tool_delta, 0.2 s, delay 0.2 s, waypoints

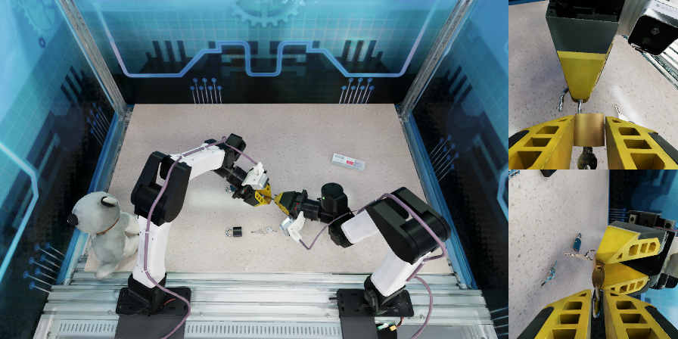R 68 842 444, -87 27 42, -26 -96 7, 7. L 30 844 451, 78 50 -38, -43 -3 -90, 23. Camera 938, -1 83 55, 100 1 0

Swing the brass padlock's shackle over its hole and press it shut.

R499501500500500521499 L499500500501499500477
